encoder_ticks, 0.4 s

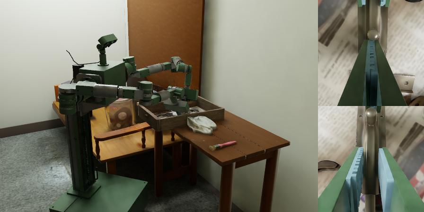R joints -5 112 -5 -57 91 46 -5, 410 273 27, 7 62 -78, 99 -12 0, 14. L joints -8 37 5 -114 -104 77 36, 419 334 41, -3 -27 -96, -99 11 0, 0. Camera 944 -1614 804, -32 88 -34, 94 34 0
1986,3322,1986,1399,3083,2574,1986,14,1957,2473,2101,752,859,2924,2463,0

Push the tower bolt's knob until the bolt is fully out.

1986,3321,1985,1399,3083,2576,1986,28,1954,2469,2099,756,852,2925,2474,0
